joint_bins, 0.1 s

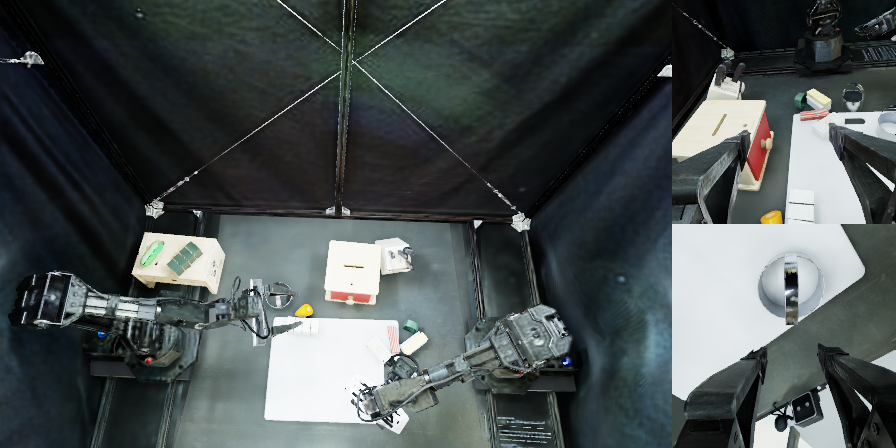R joints 22 11 10 -1 67 151, -153 -93 115, 0 2 -100, -62 -78 -1, 38. L joints 5 -26 61 -11 -27 16, 56 93 232, 16 -97 -18, -98 -14 -10, 60. Camera -218 12 1255, 44 -1 -90, 3 -100 2

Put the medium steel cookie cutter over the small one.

128 130 131 128 123 128 162 128 128 128 128 128 128 255
